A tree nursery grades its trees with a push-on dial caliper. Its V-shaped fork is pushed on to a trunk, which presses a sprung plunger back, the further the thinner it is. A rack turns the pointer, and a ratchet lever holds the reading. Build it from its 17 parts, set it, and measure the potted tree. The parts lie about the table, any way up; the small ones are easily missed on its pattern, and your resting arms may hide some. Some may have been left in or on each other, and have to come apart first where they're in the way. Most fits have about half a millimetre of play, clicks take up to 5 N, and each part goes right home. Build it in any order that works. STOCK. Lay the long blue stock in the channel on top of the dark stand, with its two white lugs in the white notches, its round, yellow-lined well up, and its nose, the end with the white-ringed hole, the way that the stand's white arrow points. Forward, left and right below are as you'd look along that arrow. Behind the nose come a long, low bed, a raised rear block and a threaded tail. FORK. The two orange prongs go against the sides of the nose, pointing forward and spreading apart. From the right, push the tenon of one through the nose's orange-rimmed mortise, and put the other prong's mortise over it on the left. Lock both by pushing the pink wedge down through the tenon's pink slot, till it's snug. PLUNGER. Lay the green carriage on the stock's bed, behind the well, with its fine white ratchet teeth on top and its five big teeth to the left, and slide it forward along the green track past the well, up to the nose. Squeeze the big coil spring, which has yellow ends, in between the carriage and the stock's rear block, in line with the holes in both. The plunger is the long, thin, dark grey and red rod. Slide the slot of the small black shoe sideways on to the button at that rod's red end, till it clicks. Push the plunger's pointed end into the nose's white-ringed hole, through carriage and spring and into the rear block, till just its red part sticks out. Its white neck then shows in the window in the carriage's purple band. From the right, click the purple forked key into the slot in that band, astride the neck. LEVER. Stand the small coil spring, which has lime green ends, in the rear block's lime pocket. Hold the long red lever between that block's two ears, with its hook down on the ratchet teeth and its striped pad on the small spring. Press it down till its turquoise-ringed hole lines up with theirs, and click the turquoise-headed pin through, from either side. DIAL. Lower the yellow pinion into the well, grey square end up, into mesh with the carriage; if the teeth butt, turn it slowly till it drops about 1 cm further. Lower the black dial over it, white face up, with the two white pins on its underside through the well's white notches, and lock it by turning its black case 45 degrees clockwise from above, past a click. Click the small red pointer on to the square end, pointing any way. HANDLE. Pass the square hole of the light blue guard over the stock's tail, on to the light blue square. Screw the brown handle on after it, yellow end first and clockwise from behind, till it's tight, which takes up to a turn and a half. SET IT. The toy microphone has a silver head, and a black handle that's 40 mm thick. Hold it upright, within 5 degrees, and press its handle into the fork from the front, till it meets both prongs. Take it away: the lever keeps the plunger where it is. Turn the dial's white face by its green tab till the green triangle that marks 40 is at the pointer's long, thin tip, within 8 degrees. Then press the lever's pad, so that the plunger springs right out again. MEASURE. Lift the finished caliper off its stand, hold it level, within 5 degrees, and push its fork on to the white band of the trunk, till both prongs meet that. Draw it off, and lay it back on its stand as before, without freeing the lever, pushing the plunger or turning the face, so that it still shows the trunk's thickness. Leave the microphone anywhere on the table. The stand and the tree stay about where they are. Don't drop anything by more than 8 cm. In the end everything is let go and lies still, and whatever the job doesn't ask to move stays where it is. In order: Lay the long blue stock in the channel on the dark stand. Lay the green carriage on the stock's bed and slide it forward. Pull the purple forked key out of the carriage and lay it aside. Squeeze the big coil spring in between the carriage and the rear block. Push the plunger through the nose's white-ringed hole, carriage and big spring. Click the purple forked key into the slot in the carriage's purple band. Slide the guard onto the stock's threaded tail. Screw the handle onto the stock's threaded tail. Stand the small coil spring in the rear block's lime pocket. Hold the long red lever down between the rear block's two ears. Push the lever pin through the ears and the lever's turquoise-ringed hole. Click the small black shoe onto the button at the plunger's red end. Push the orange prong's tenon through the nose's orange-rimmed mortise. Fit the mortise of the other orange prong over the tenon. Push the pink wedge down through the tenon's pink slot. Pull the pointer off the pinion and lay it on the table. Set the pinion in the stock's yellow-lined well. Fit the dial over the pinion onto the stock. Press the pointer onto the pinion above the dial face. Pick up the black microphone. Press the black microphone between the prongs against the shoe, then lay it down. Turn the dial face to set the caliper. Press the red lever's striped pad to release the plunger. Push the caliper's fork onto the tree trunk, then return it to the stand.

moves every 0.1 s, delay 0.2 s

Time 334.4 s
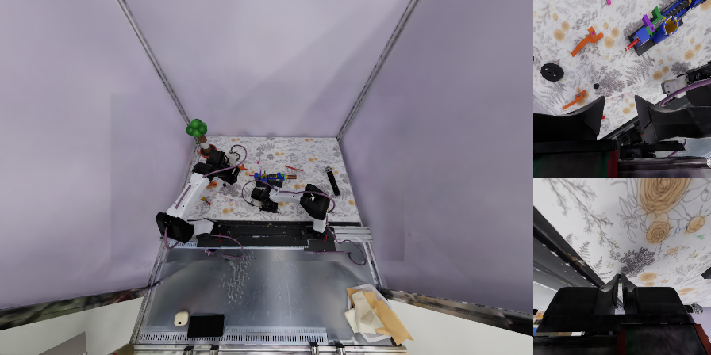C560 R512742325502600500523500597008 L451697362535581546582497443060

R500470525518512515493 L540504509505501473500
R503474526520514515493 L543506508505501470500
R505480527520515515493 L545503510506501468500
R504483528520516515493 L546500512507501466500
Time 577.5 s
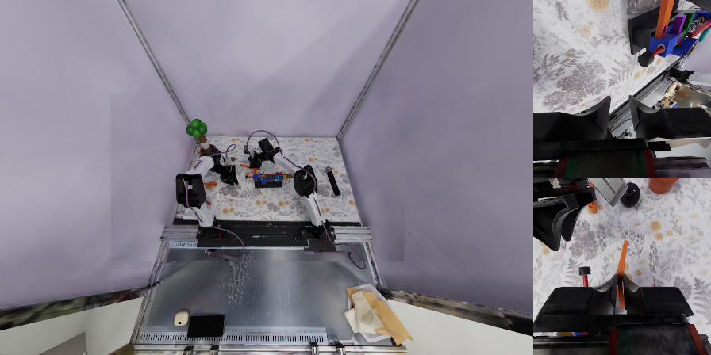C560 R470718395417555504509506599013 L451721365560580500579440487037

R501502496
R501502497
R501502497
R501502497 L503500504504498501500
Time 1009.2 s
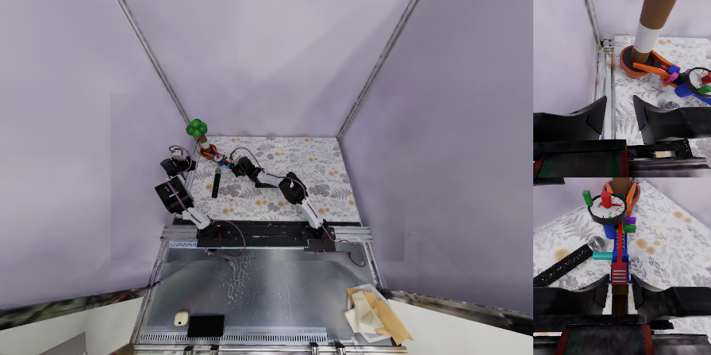C560 R444724395428539556562500579046 L373714404505531595600492498053

R509460496505500508490
R508461496505500508490
R508461496505500508490
R507460497506500509490
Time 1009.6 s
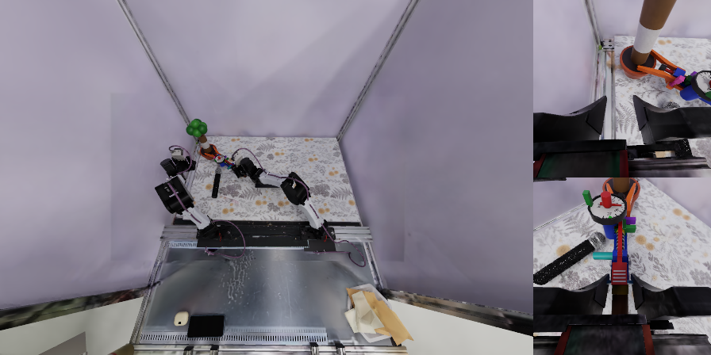C560 R447723393428540556562500579046 L373714404504531595600492498053

R505459499506500509490
R503459501506500509490
R501459502506500509490
R501459502506500509490
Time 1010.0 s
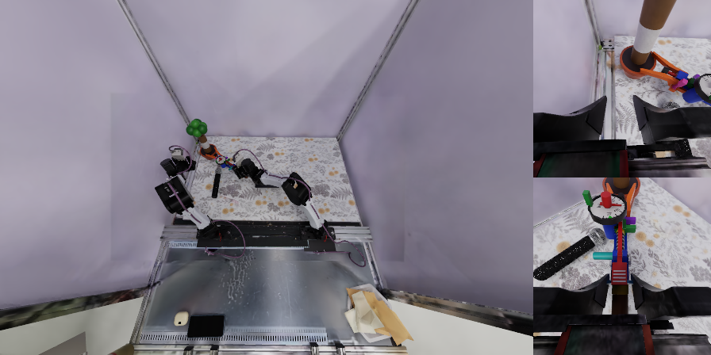C560 R449724391428541556562500579046 L373714404504531595600492498053

R501459502506500509490
R501460502506500509490
R500461502506500509490
R499464504506500508490
R497473504505500507490
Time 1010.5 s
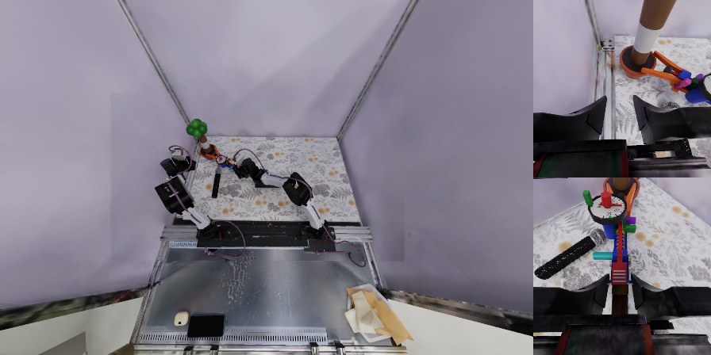C560 R450721391428540556561501579046 L373714404504531595600492498053

R496484504504500506490
R495494503503500504490
R495500502502500503490
R495500502502500503490
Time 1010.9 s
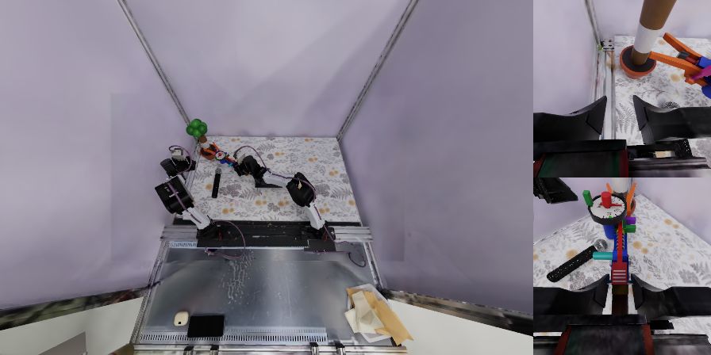C560 R450713391426535557562501579046 L373714404504531595600492498053

R495499503502500503490
R495498503502500503490
R495497503502500503490
R495497503503500503490
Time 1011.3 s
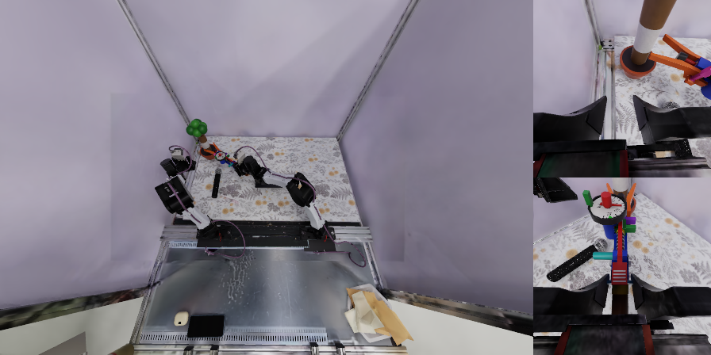C560 R450714391426535557562501579046 L373714404504531595600492498053

R495497503503500503490
R495496503503500503490
R495496503503500503490
R492497506502500502490
R490498508502499501490
R487497512
R483491514503499502490
R480484515504499503490
R479479516504499504490
R478477515505499504490
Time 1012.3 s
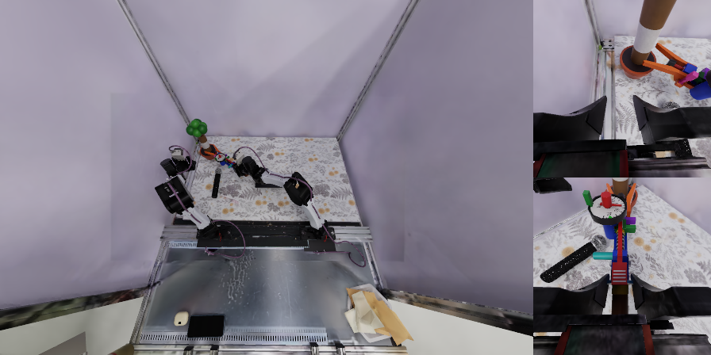C560 R448719392427539556562502579046 L373714404504531595600492498053

R479479514504499504490
R480483513504499503490
R481487513503499502490
R481489513
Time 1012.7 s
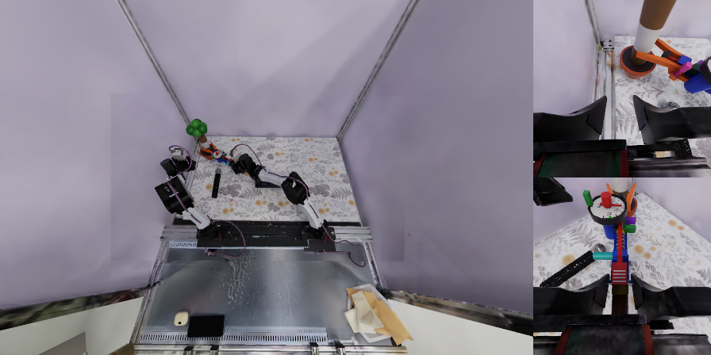C560 R443716396426536557562502579046 L373714404504531595600492498053

R482489513
R482486514503500502490
R482483514503500503490
R485480512504500503490
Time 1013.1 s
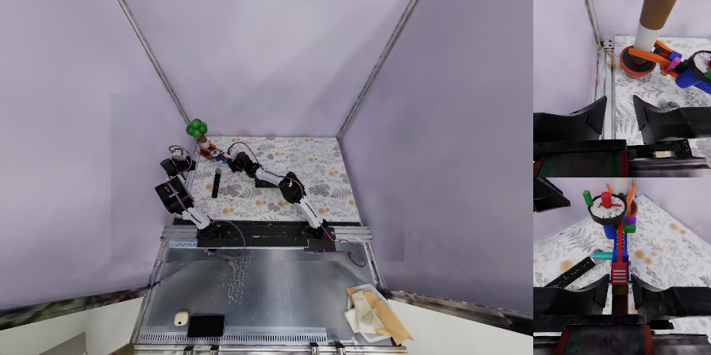C560 R439717400426537557561502579046 L373714404504531595600492498053

R487478510505500505490
R489480508506500505490
R490482508506500506490
R490482508506500506490
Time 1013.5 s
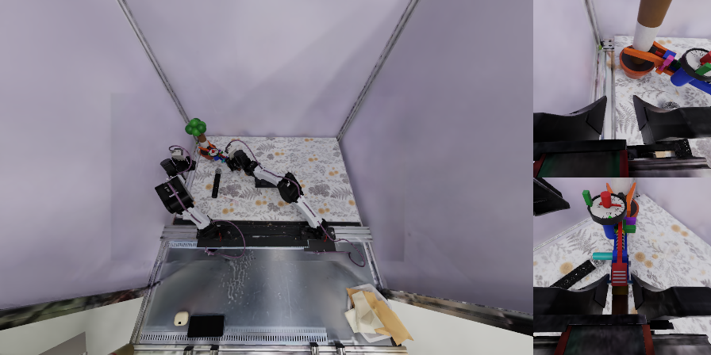C560 R437717401427539556561502579046 L373714404504531595600492498053

R490481508506500506490
R489480509507500506490
R489478509507500507490
R493477507508500508490
R497476505508500508490
R503477501508500508490
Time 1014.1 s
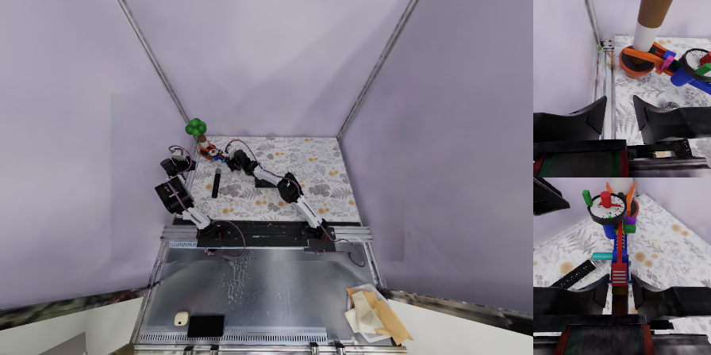C560 R437717401427539556561502579046 L373714404504531595600492498053

R508476497508500508490
R513471492507500507490
R515468488506500505490
R515457488507500507490
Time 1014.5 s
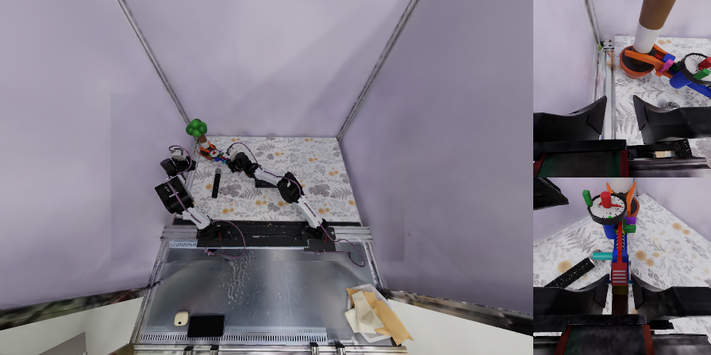C560 R438721400426538556561502579046 L373714404504531595600492498053

R514446490509500509490
R511449492508500508490
R507451495508500508490
R504453497508500508490
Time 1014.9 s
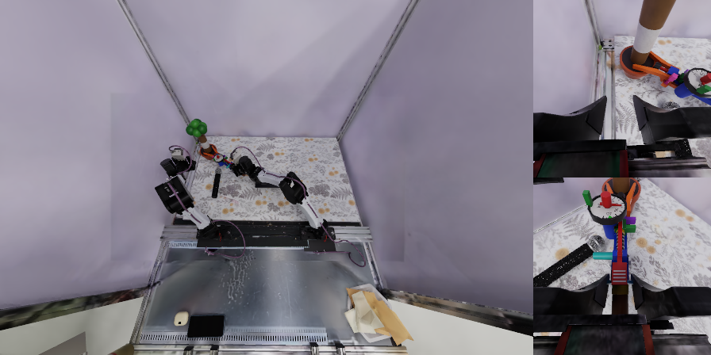C560 R444724396427541555561502579046 L373714404504531595600492498053

R505454497508500508490
R505454497508500508490
R504454498508500508490
R504455498508500508490
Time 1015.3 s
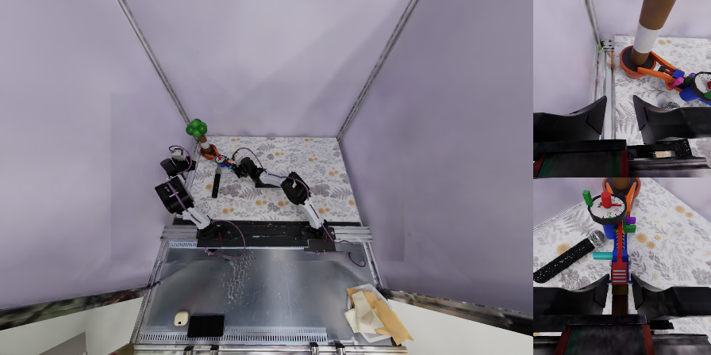C560 R447724393427541555561502579046 L373714404504531595600492498053

R504456498508500508490
R502456500508500508490
R499456502508500508490
R497456503508500508490
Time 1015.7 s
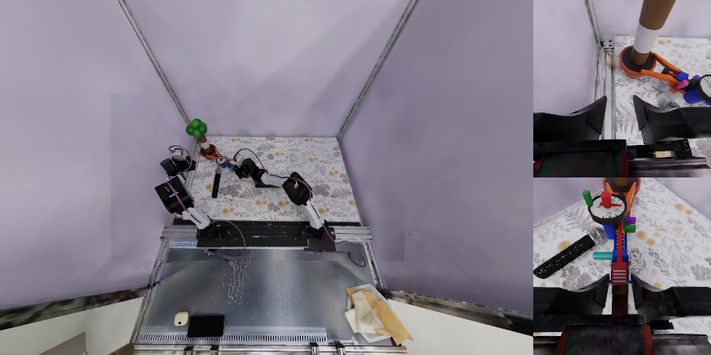C560 R450724391427542555561502579046 L373714404504531595600492498053

R497456504508500508490
R497456504508500508490
R497457504508500508490
R497458504508500508490
R497464504507500507490
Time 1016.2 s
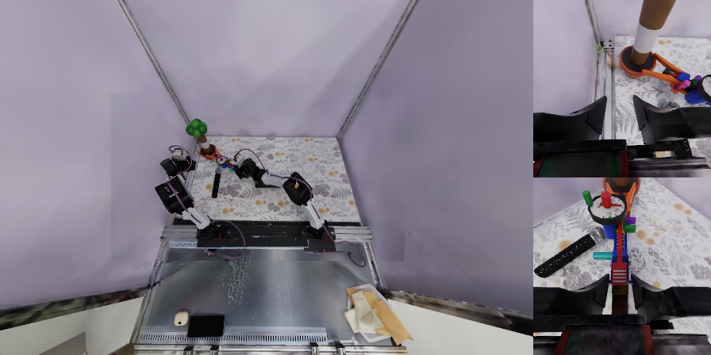C560 R450723390427541555561502579046 L373714404504531595600492498053

R497474504506500506490
R497487504504500504490
R496498504503500502490
R497503504
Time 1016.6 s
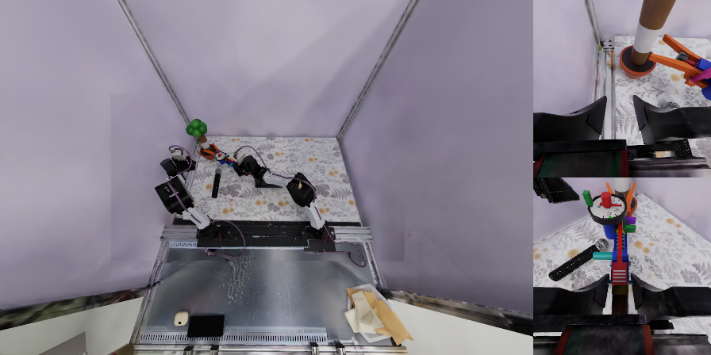C560 R450713391425535557561502579046 L373714404504531595600492498053

R497503504
R497502503
R497502503
R497502503
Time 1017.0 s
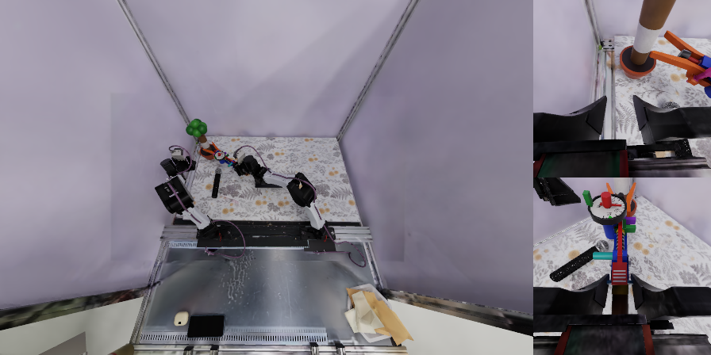C560 R450712391425534557561501579046 L373714404504531595600492498053

R497502503
R497501503
R497501503
R496501503
R504499498502495502490 L512496492497503500500
R512495494503489503490 L525493484493506500500
R514491493503487504490 L528492481492507500500
R520479492504486505490 L534487480493509501500
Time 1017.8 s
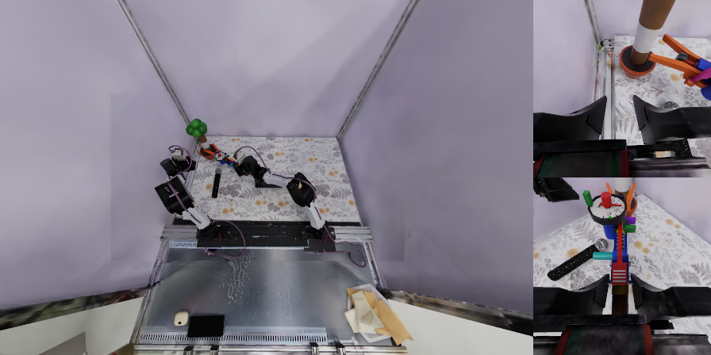C560 R451715390425536556560501580046 L373714403505532595600492498053

R521460493506487508490 L538489480493511501500
R521446492508486510490 L541491479492511501500
R522439491509485511490 L545492477492513502500
R526445492509485510490 L547494476492513502500
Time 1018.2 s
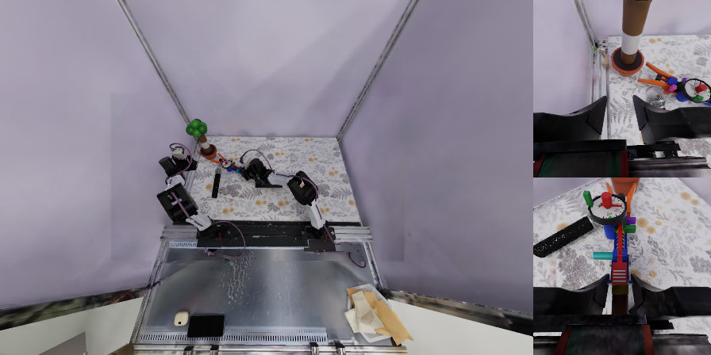C560 R460726388423544547553503585046 L380705398508535593600495493053

R525453491508485509490 L546498476492514502500
R525460488507484508490 L547503474491514502500
R524463484506483507490 L548506473491515503500
R523464482505482507490 L547509474491514503500
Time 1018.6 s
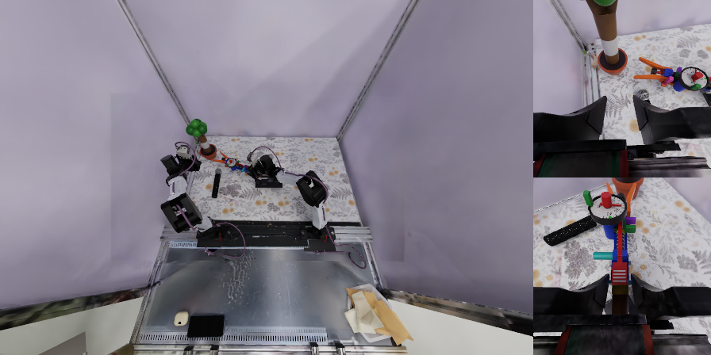C560 R471720388419541541546503589046 L391698392516538591599500483053

R524464481505481507490 L548511473491514503500
R526466479504481506490 L547512473491513503500
R526471477503481505490 L543514474491512503500
R528476474501481504490 L541514474491511504500
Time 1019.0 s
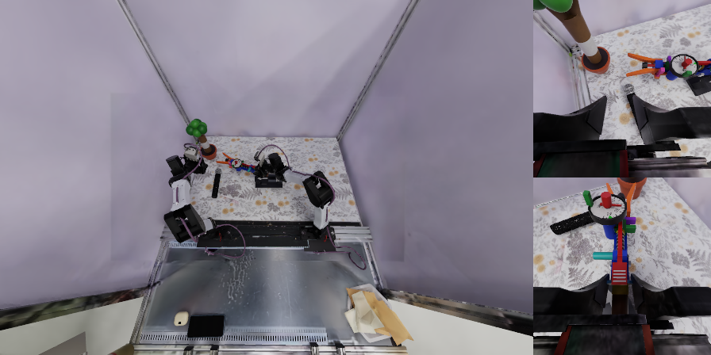C560 R481717387415539535538502592046 L405695385525542587596503471053

R529481472499480503490 L540515474490511505500
R528485470498480503490 L538516474490510505500
R530487468497479503490 L539515473490510505500
R531488465496479503490 L538516473490509505500
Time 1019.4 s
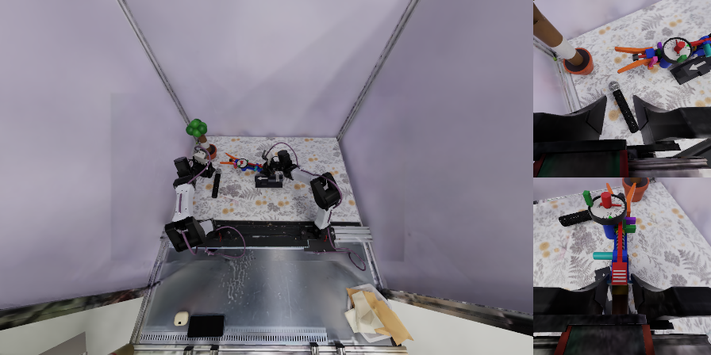C560 R491714387412537529530499595046 L418695379534546582591506459053

R529489464495478503490 L536516475490508505500
R530488461494478503490 L536515475490508505500
R530489459493478504490 L536515475490508506500
R527487458492478505490 L534515476490507505500
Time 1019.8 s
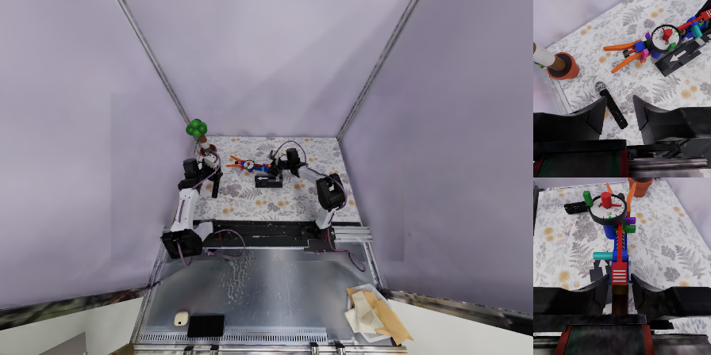C560 R502713386410539522522497597046 L431694372541551576585509449053

R524481461493479507490 L535513476491507505500
R521475463493479508490 L534512477491506505500
R517471465493479510490 L534510478492506505500
R512471467492481512490 L535509479492507505500
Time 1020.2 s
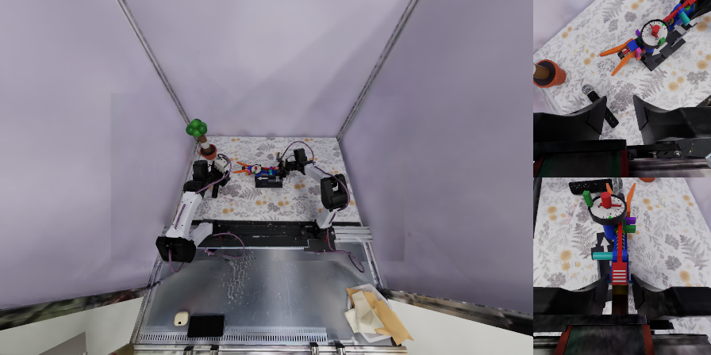C560 R514716384411544515514495599046 L443695365546556569578511438053

R507477467490483513490 L535506480493507505500
R503484466487485514490 L536503481494507505500
R499491466484487514490 L537502484496507504500
R496495468483489515490 L538503486496506504500
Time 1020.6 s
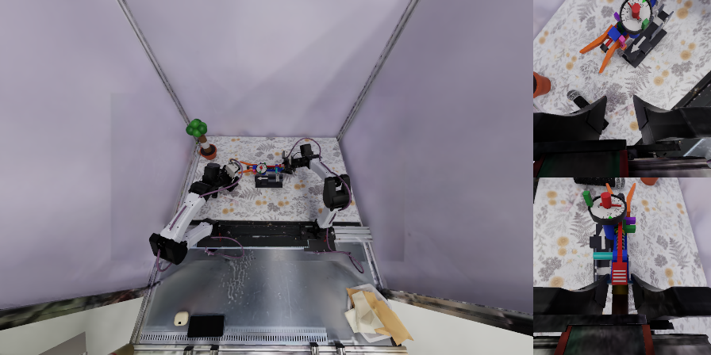C560 R522711386412546512506485599046 L456698357551562559569511429053

R493496470482490515490 L539505487497506503500
R491497468481491516490 L539508488497506502500
R489498467480491516490 L539510489498506501500
R488500465480492517490 L540511491499505501500
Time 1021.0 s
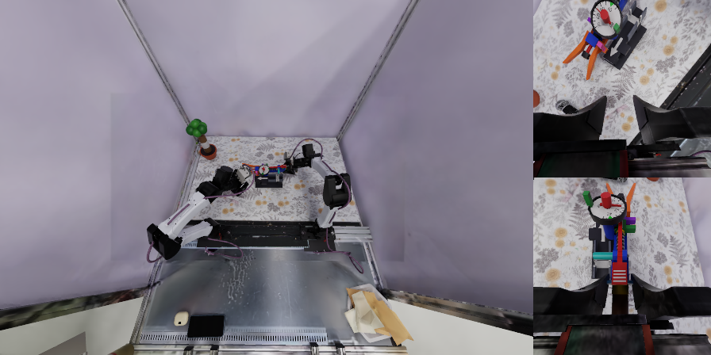C560 R525713387413547511503483599046 L468700350555567550559511420053

R487498465479492516490 L530508496
R487498464479493516490 L524513495499502501500
R487497464479493516490 L518516495499502502500
R487497464479493515490 L519520492498504503500
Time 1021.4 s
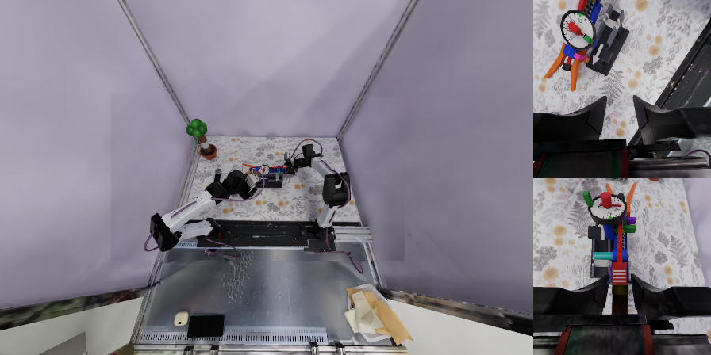C560 R525714387412547510502483598046 L479703345558568544552511415053

R488497464479493515490 L514520493497503503500
R488497464479493515490 L512518495497502503500
R488496464479493515490 L510516495498501502500
R489495465480493514490 L511516495498502503500
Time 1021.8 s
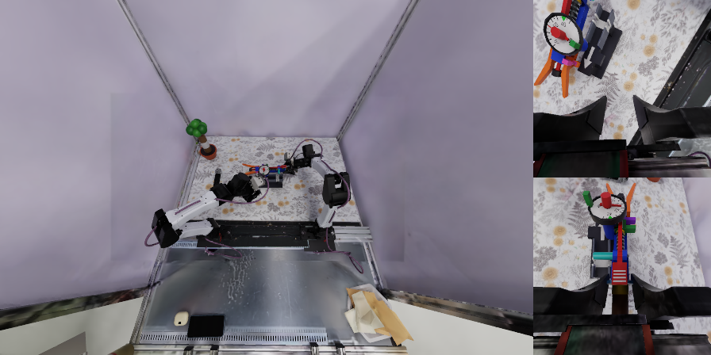C560 R525714387412546509502483599046 L483707343559570541548511413053

R490492468482494513490 L510517494497502503500
R490488472485495512490 L509516496497501503500
R490488472486495511490 L509515496498501503500
R490488473486495511490 L508515495498501503500
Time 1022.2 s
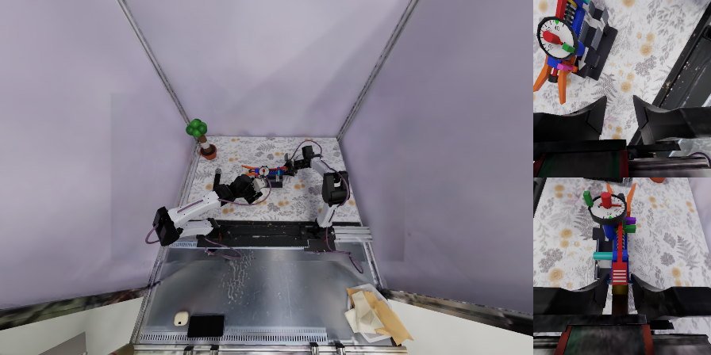C560 R525716385410544506501488599046 L485709341559571539546510412053

R491489474487495510490 L508515495498501503500
R491490477489496509490 L506513496498501502500
R493491488494497506490 L504511498
R495492495499498504490 L503510499
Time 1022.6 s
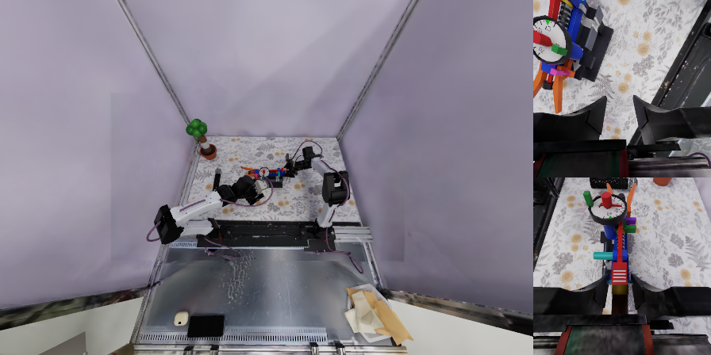C560 R524716381408540501500497600046 L487711340559572537544510411053

R496492499501499503490 L503509499
R497493502502499502490 L502509499
R497494503502499502490 L502509499
R498494503502499502490 L502508499
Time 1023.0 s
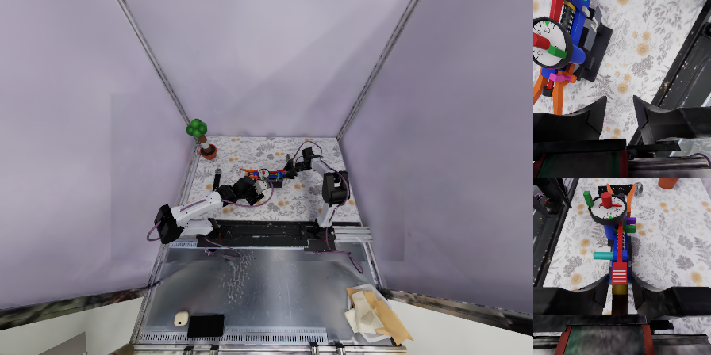C560 R523715378407537497498502600046 L487711340559572537544510411053

R498494503 L501505499
R498494503 L501502500
R499495503
R499495503
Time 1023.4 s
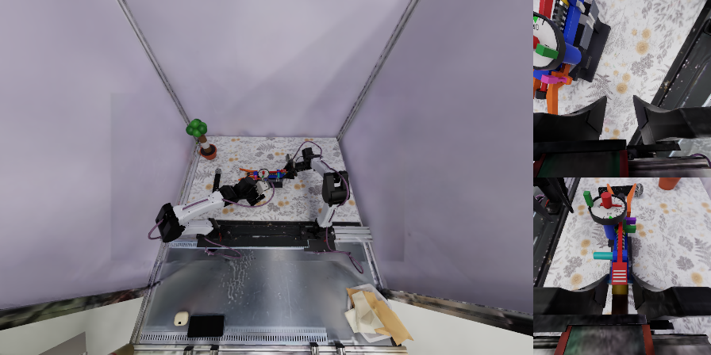C560 R523715378407536497498503600046 L488713340558573536544509410053

R499496502
R499497501
hold
hold
